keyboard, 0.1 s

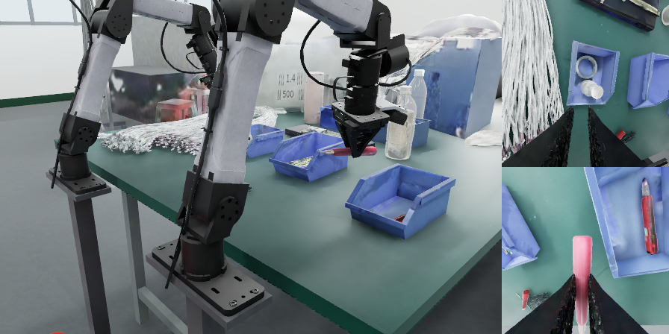R 210 234 769, 3 98 21, 38 18 -91, 15. L -64 200 1189, 43 90 2, 68 -31 -67, 21. Camera 357, 0 33 94, 100 0 0

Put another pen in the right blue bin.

R> d14 f2 s5 i1 q2 x4
